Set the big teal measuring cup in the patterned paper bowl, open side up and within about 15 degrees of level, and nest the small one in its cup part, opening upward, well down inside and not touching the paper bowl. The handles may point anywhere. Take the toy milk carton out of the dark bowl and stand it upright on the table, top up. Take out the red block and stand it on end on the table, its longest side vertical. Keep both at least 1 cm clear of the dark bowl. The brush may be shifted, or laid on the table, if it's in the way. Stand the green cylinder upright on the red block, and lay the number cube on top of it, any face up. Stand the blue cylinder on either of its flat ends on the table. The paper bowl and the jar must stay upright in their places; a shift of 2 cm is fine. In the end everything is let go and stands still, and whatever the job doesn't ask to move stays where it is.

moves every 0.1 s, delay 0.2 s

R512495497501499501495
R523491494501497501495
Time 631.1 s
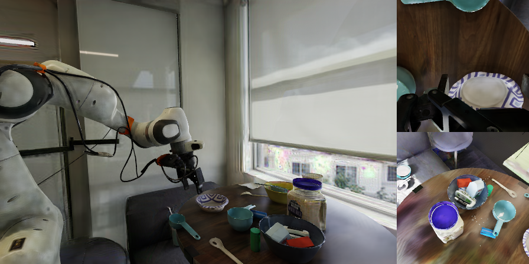C504 R495577442521598504439510579088e397487357

R537492491502496502488
R548494491502495502491
R553499492502495503494
R543501498502496503500
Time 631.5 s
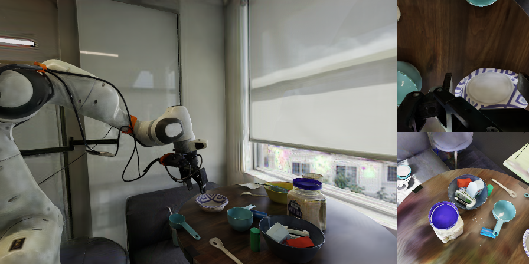C504 R501575438521598505437510577074e399487358

R543502500502495503491
R544502501503495503491
R549501499503494503494
R541500499503496503500
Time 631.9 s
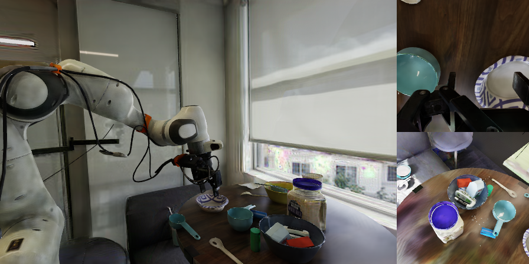C504 R513577436519598506434508575065e407487361

R543500499503495503492
R545501499503495503492
R549500498503494503494
R541500498503496503500
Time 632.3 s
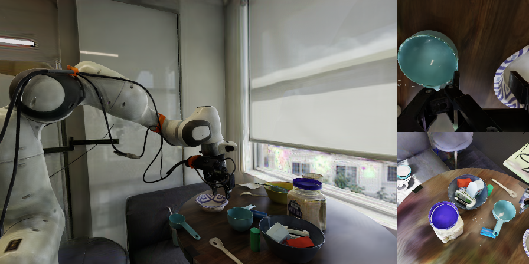C504 R523577434517598508432506573060e415488363

R539502498502496503492
R535503499502496503493
R532502500502496503494
R528501500502496504500
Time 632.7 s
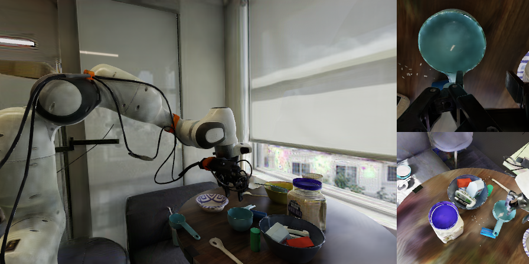C504 R536579431515598510429504570049e424490366

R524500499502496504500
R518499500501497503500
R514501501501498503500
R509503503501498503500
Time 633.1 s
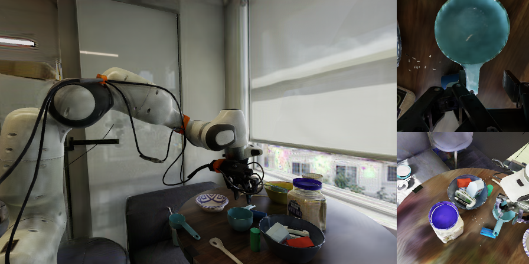C504 R543580431514598512427502569049e429492368

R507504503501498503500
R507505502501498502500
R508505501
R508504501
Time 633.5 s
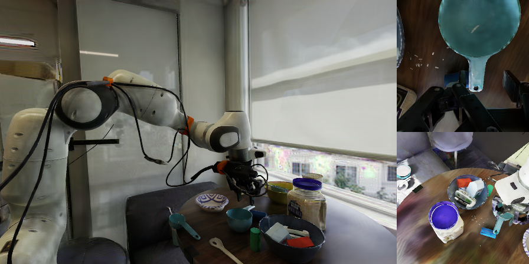C504 R545583431513598512427502568049e432493369

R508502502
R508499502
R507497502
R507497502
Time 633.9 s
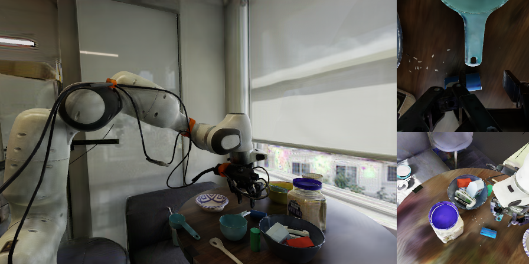C504 R545584431512599511426501568049e433493369

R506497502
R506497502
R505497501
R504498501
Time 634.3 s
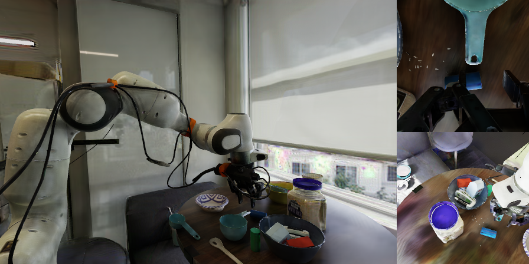C504 R546584431512599512426501567049e434493369

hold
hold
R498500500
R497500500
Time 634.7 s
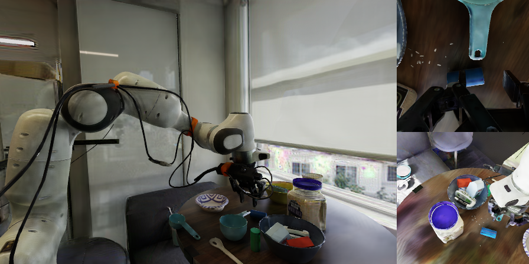C504 R548584431512598513426500567049e434494370

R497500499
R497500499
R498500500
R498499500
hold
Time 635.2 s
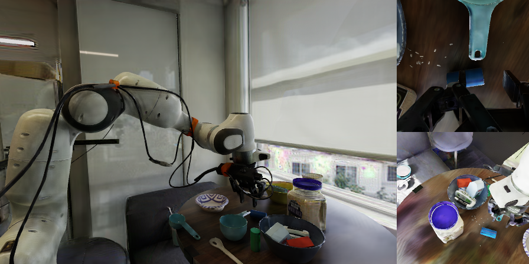C504 R547584431512598513426500567049e435494370

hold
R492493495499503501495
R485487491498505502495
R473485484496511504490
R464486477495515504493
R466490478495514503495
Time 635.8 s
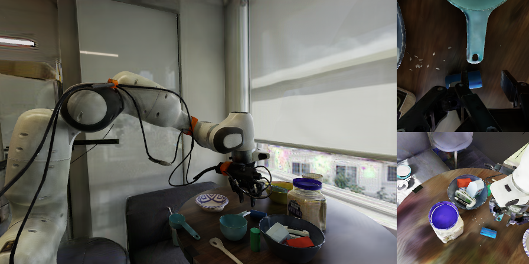C504 R545583430510599512427499568043e433493369

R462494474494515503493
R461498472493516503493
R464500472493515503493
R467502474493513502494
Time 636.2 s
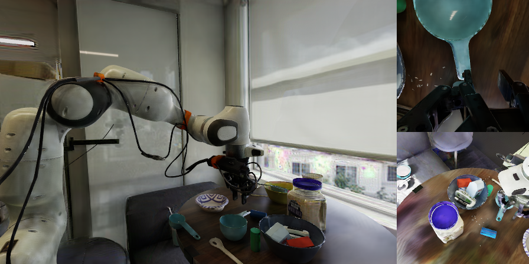C504 R535579425504600508438496578031e427491366

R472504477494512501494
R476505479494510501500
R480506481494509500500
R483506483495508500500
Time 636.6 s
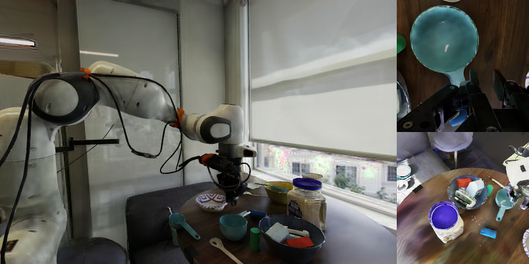C504 R527578421500600505446496584024e422489364

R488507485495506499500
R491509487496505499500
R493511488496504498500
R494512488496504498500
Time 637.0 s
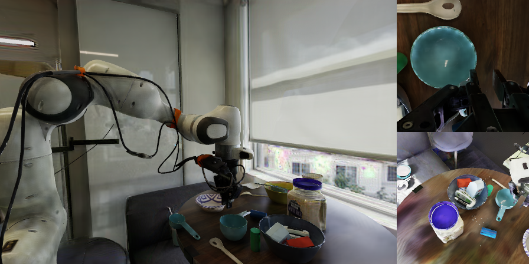C504 R524580419498600503450496587024e420489364

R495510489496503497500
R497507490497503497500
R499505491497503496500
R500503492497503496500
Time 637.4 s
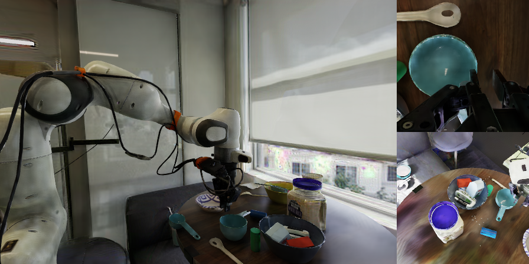C504 R522582418496600502451496587024e420489363

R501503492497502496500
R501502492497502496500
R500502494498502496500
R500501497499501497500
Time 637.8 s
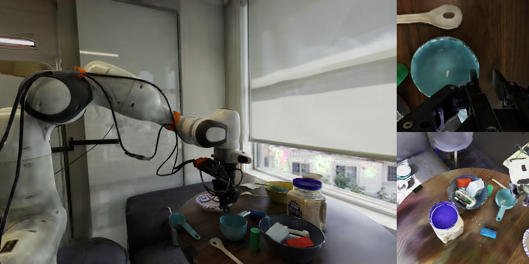C504 R522582417497600501452497588024e420489363

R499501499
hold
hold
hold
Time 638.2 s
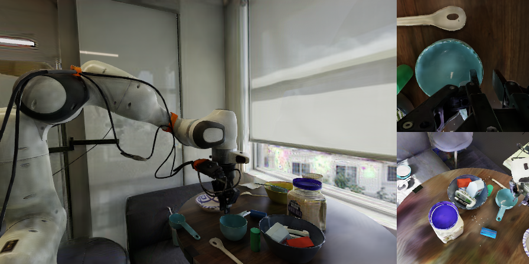C504 R522583416500600500453500588024e418488363

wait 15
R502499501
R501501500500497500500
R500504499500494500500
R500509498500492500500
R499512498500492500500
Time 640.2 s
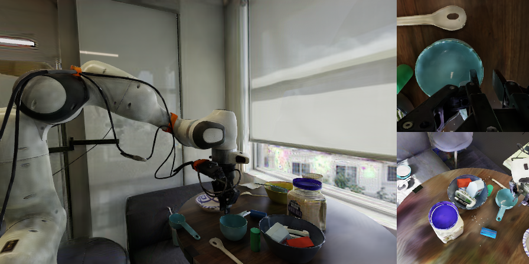C504 R522583416500600500452500588024e418488363

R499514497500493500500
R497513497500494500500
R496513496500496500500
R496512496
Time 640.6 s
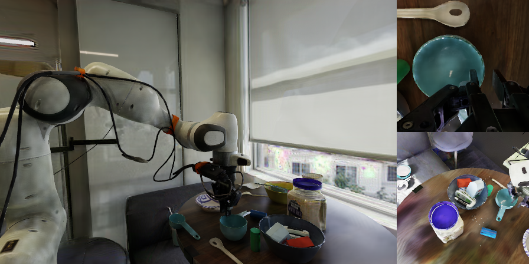C504 R523586417500600500446500584024e419489363

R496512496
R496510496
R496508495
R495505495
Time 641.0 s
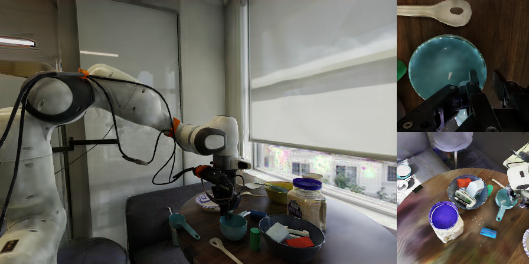C504 R523589417499600500445500583024e420489364

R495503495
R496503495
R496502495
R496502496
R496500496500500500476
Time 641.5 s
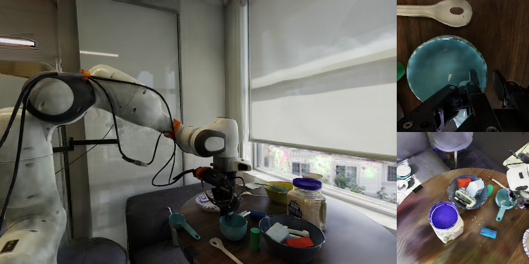C504 R523590417499600500444500583024e421489364

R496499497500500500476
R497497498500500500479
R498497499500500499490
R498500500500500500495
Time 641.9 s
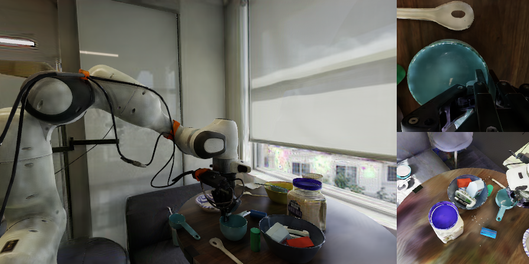C504 R522590416499600500444500583008e420489363

R498503501500500501495
R499505501
R499505501
R499505501
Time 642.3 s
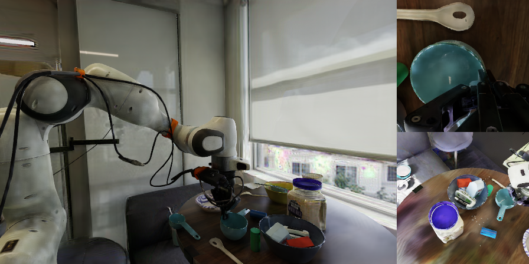C504 R522589415501600500444500583004e419488363

R499505501
R499505501
R499505501
R499505501
R499505501
R499505501
R499505501
R499505501
R499505501
R499505501
R498492508499503501497
R498479515499507501497
R496472528498512500497
R496466539498517500497
R497465541497517499497
R499470543496519499497
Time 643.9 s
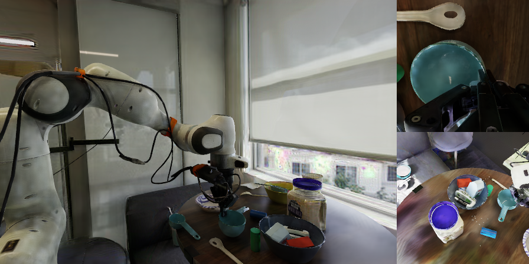C504 R521586419501600500449500586004e419488363

R501476545496520500497
R503482543496519500497
R504486545496519501497
R505488547496520501497
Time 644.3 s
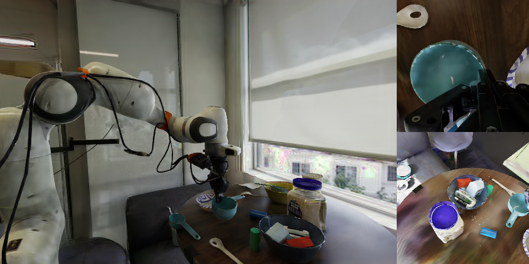C504 R518579433502600498466503594004e420489366

R505489547496520501497
R505490549496520501497
R504491550496521501497
R504492547496520501497
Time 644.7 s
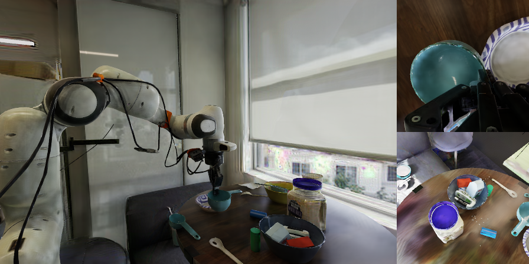C504 R516577446502600495482505598004e425491372

R504497548495520501497
R504501548495521501497
R504503546496519501497
R505510538496516501497
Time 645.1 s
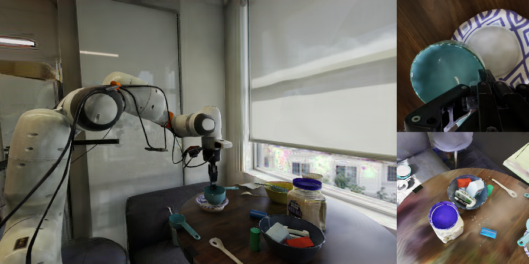C504 R515578457501600492498508600004e430494377

R506513528497513501497
R506513520497511501497
R506511515498509501497
R506507513498507500497
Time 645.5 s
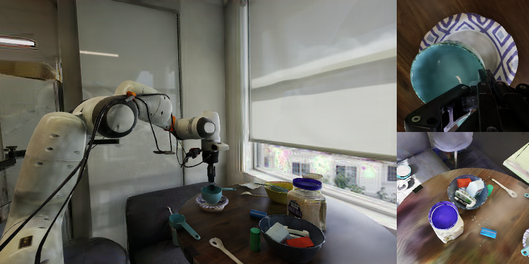C504 R514583467499600490511510599004e436498384

R505501511499506500497
R505500509499505499497
R505500508499504499497
R506501507499503499497
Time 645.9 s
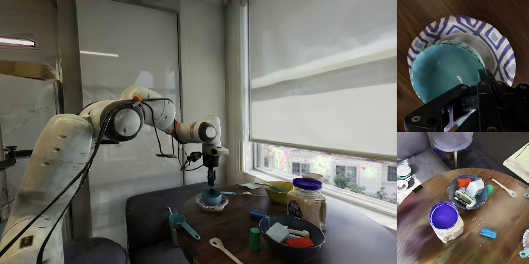C504 R514587469498599489516512598004e438501387

R506503507500503499497
R506505507500503499497
R506503507500503499497
R506501506500503499497
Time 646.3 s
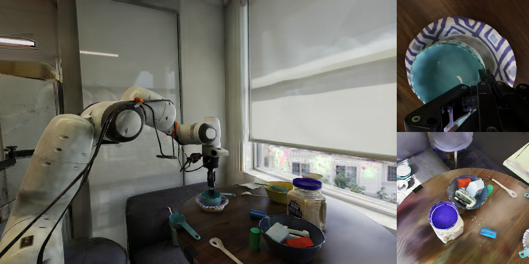C504 R514589469498599488516512598004e438501387

R505498506500503499497
R505498506500503499497
R505498506500503499497
R505498506
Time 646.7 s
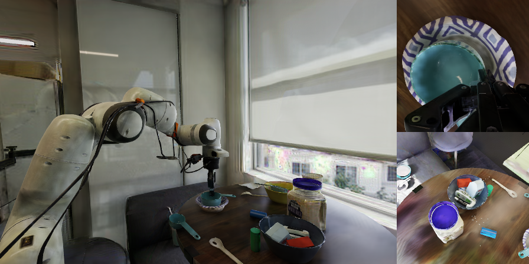C504 R514590470498599488517512598004e439502388

R504498505
R503498504500501500527
R501498502500500500527
R499499500500500501524
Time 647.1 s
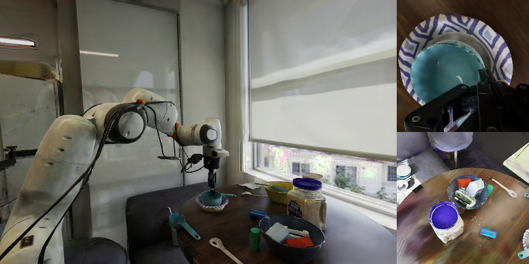C504 R516590471499599488519512597005e440502388

R498499498500500501514
R498499498
R498499497
R498499497
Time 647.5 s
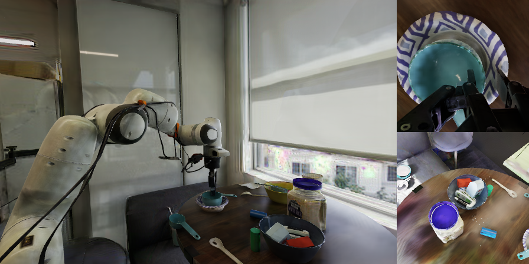C504 R516590472499599489519511598030e440503389

R498499498
R498499498
hold
hold
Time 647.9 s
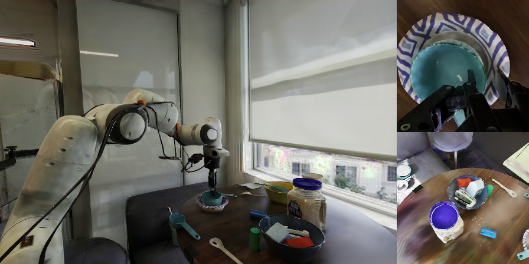C504 R516590471499599488519512597030e440503389

hold
hold
hold
hold
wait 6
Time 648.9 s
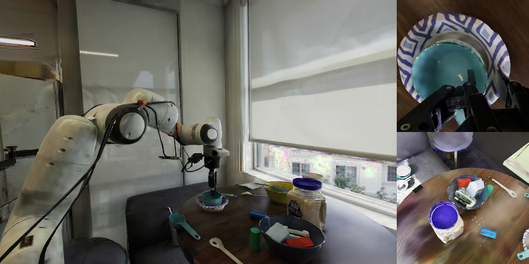C504 R516589471498599488519512597030e440502389

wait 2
R501488498
R502476497500500499500
R514473488500503494505
R525475480500505489505
R530483477499506487500
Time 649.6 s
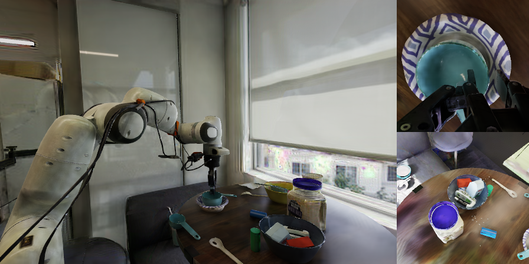C504 R516587470498599489520512597031e439502388

R536495471498508484505
R538504469497509482505
R536509471497508482500
R537510470497509481505
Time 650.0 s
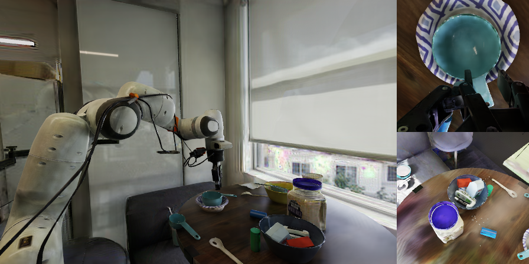C504 R523580464507599488526509596038e437499384

R538509469497509481505
R535507471498508482500
R536506470497508481506
R537506470497509481506
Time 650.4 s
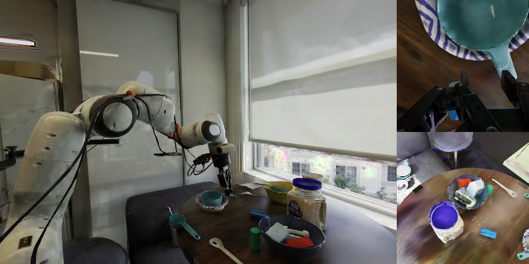C504 R534583455520597484536508593045e436498382

R534505473497508482500
R531506477497507484500
R527506482497505486500
R523506486498504488500
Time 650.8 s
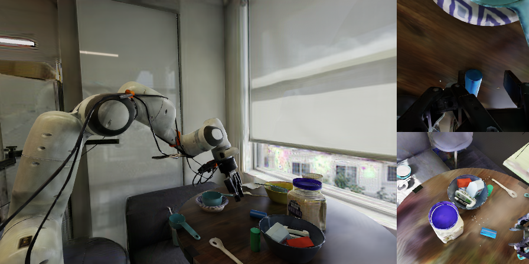C504 R544586445533592478546505589051e436497381

R521505490498503489500
R519505494499502490500
R515504499499501492500
R513506501499500493500
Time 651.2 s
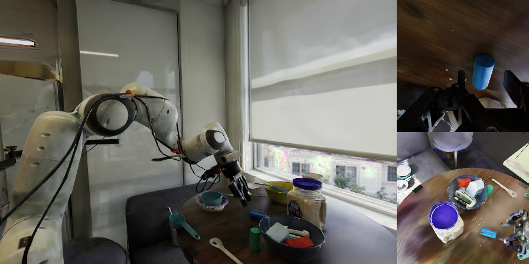C504 R549587438539588473552503586051e436497380

R513507503499499494500
R513509503500499495500
R514510503500499495500
R515510503500499495500
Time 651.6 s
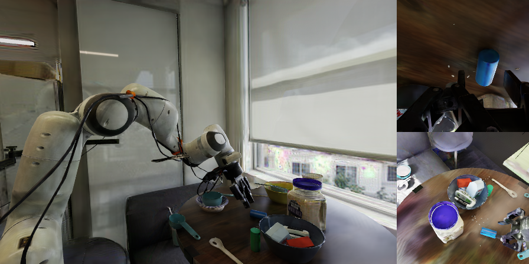C504 R551588437541587472553503585051e437497380

R514508504499499495500
R512506505499499495500
R511504506500498495500
R510503507500498495500
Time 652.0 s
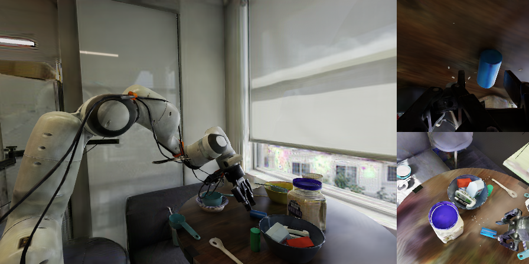C504 R552590436541587472553503584051e437498380

R510502507500498495500
R509502506500498496500
R507503506500499497500
R504502504
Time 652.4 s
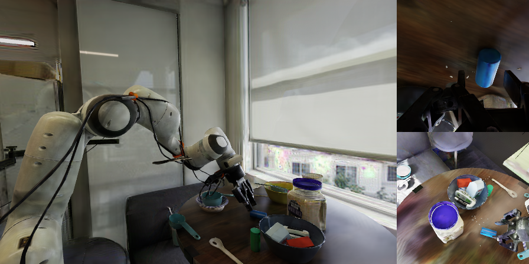C504 R553590436543586472553501585051e438498381

R503501503
R502499502
R501498501
R501498500
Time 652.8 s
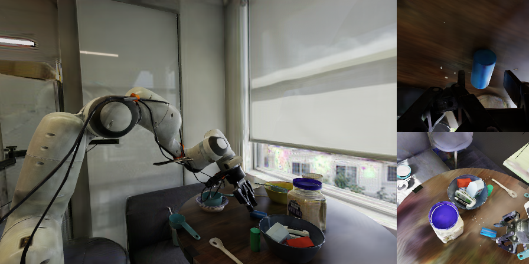C504 R554591437545585472552500585051e438499381

R501498500
R501498500
R501498500
hold
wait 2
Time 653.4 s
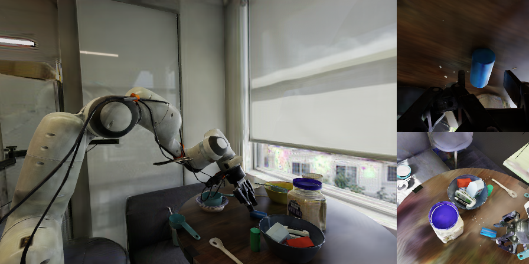C504 R555591437545585472552500585051e438499382

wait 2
R503506498
R505511496
R507515496
R508516496
R507512498
R507509499
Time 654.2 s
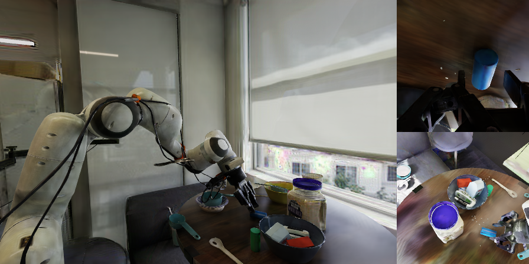C504 R555594436544585472553501585051e439499382

R507508499
R507508499
R508509499
R508509499
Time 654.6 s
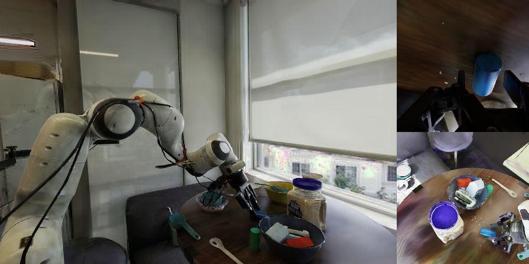C504 R556596436544585471553501585051e440500383

R507507499
R505505500
R504502501
R504501501
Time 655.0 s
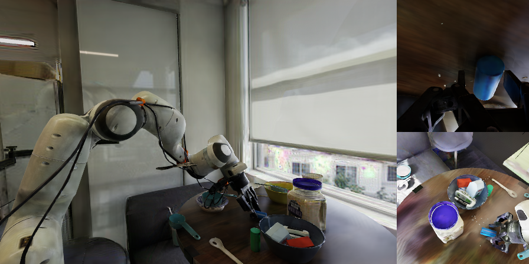C504 R557598435544585471553502585051e441501383

R504501501
R504501501
R503502501500499499460
R502502501500499499460
R500501501500500500460
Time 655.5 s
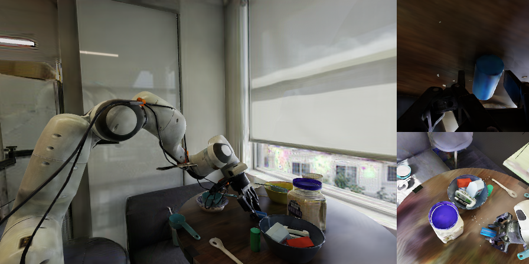C504 R558598435545585472552501585047e442501383

R499501501500500500463
R499500501500500500471
R499500501500500500471
R499500501500500500471
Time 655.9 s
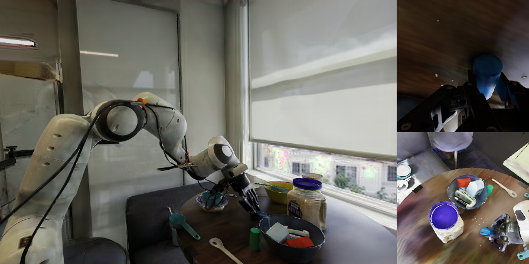C504 R559598435545585472552501585029e442501383

hold
hold
hold
hold
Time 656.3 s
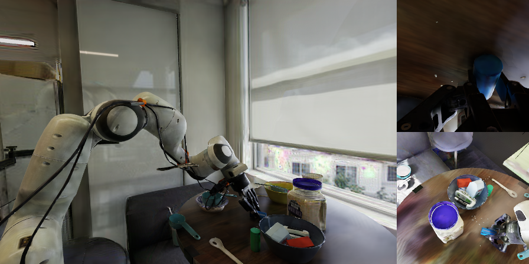C504 R559598435545585472552500585029e442501383

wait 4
R491491501502501503490
R483483503504502506490
R473480501508505513490
R465478497511507519490
R462480493513507522490
R463484491515507523490
R463489491516507523490
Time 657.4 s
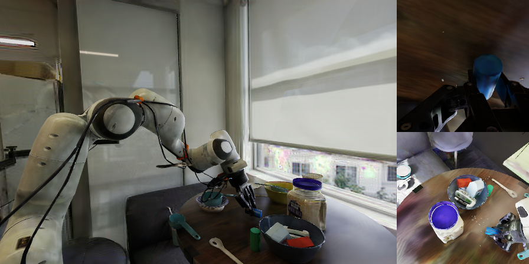C504 R553595436535591477557499582029e440499381

R464491492517506523490
R463492493518506522490
R463491495518506522490
R462490495519506521490
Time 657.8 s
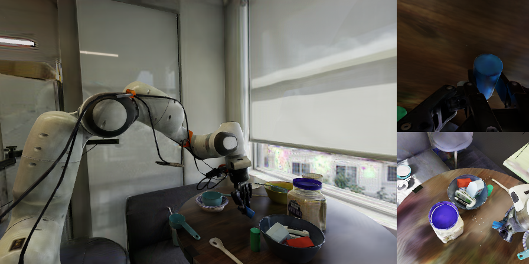C504 R545593433513599489565500576029e439497376

R461490495520506521490
R461489495521506520490
R460490495521507520490
R459489495522507519490
